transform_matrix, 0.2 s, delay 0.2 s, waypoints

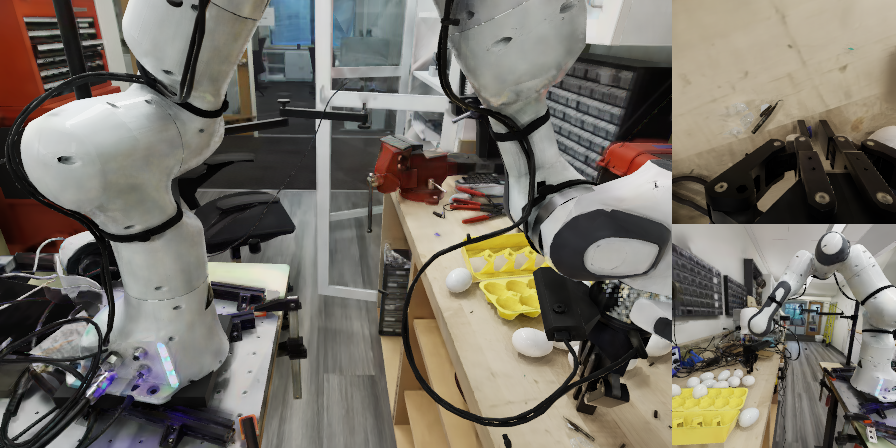R 589 -81 13, -1 0 -100, 33 94 0, 16. Camera 217 -472 489, 3 89 -45, 100 -2 2
matrix: -0.942 0.335 -0.011 0.589 0.335 0.942 0.004 -0.081 0.012 0.000 -1.000 0.013; gripper: 0.016

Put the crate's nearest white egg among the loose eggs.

matrix: -0.936 0.351 -0.004 0.589 0.351 0.936 -0.005 -0.081 0.002 -0.006 -1.000 0.073; gripper: 0.056
